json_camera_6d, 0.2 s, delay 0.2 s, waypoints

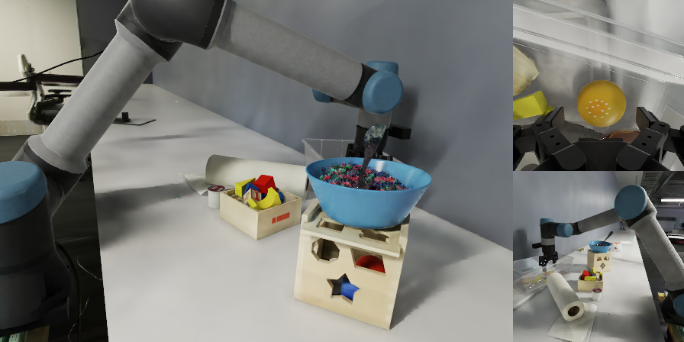R 272 40 870, -5 95 31, 38 30 -87, 85. Camera 350, 5 -95 -31
{"arm": {"position": [0.272, 0.040, 0.870], "rotation": [0.924, -0.075, 0.376, 0.380, 0.302, -0.874], "gripper": 0.085}}

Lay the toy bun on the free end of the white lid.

{"arm": {"position": [0.272, 0.047, 0.870], "rotation": [0.923, -0.078, 0.377, 0.382, 0.301, -0.874], "gripper": 0.085}}
